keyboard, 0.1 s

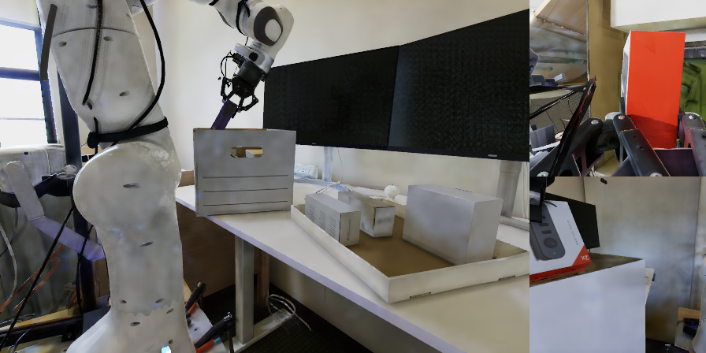R -124 -55 896, -54 83 12, 84 52 18, 38. Camera 267, 0 19 98, 100 -1 0

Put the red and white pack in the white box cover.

> d13 r11 s16 i1 l3 x38
